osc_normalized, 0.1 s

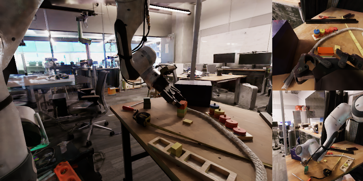R 626 21 55, 25 -75 -61, -94 -33 1, 84. Camera 71 -308 258, 62 75 -21, 77 -64 -3

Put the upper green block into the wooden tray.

[-0.001, 0.001, 0.042, 0.003, 0.001, -0.004, -0.99]
